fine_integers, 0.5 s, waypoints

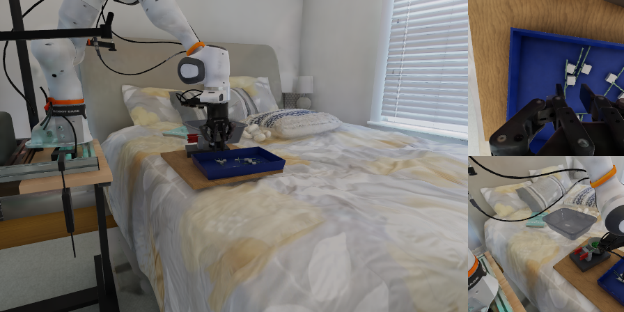R 499 -292 92, 2 3 -100, 99 13 2, 29. Camera 164 -1309 344, 35 90 -25, 93 -36 0
49878,-29224,9204,-20639,-23585,-567,2912

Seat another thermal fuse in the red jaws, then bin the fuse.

50527,-29552,8116,-20693,-23631,-469,2823
